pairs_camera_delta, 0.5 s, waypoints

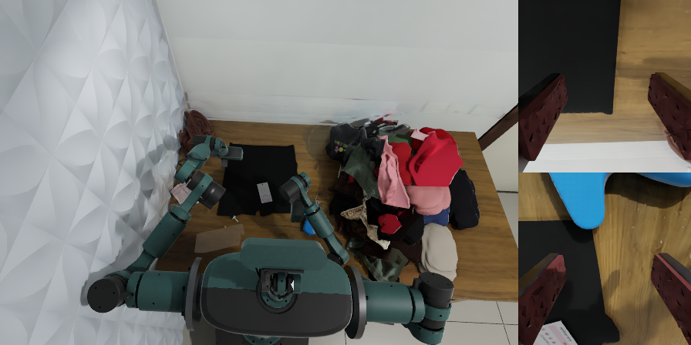R 147 159 1255, -1 49 87, -11 87 -49, 50. L -145 -74 1381, 2 10 100, -99 -10 3, 47. Camera 1233, 2 -49 -87

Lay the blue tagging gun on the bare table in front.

R: position x=+35 y=-11 z=+8 rotation rx=+0.4 ry=-2.5 rz=-4.8 grip=+1 | L: grip=-2
